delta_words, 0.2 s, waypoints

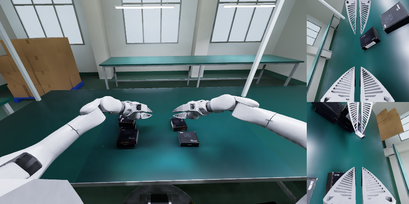R 138 471 666, -57 57 59, -1 -72 69, 17. L -30 467 664, 56 57 60, 0 73 -69, 14. Base. Camera 599, -1 50 87, 100 1 0

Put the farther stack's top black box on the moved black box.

R left 25 up 11 near 3 cw 1 open 1 L left 26 up 6 near 3 cw 1 open 1 B500500500
